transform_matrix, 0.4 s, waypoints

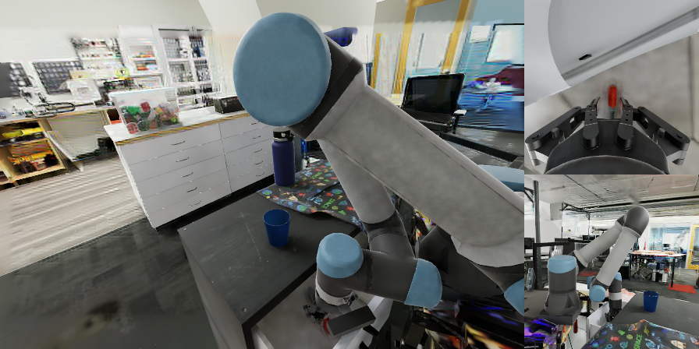R 244 132 -143, 6 -18 -98, 73 68 -8, 40. Camera 185 485 448, 47 -77 -44, -87 -48 -9
matrix: -0.684 0.727 0.063 0.244 0.709 0.683 -0.177 0.132 -0.172 -0.077 -0.982 -0.143; gripper: 0.040

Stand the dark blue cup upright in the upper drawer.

matrix: -0.711 0.701 0.050 0.234 0.690 0.710 -0.143 0.136 -0.135 -0.068 -0.988 0.010
